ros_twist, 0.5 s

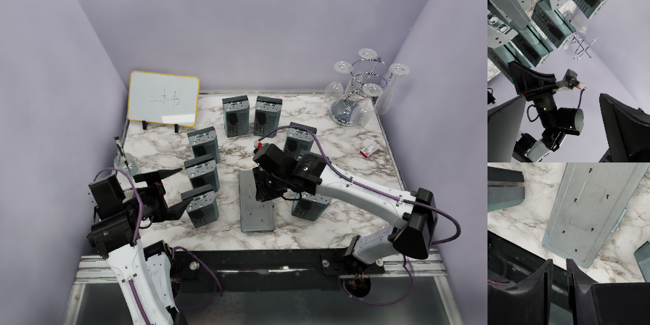R 180 -3 169, 31 40 -86, 40 -88 -26, 17. L 163 218 282, 70 -49 -53, 70 30 65, 85. Camera -146 61 940, 50 -1 -87, -2 -100 1

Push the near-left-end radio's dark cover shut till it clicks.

right_twist: {linear: {x: -0.036, y: 0.002, z: -0.085}, angular: {x: -0.38, y: 0.34, z: -0.03}}
right_gripper: {position: 0.017}
left_twist: {linear: {x: 0.008, y: -0.012, z: -0.094}, angular: {x: -0.26, y: 0.54, z: -0.10}}
left_gripper: {position: 0.084}
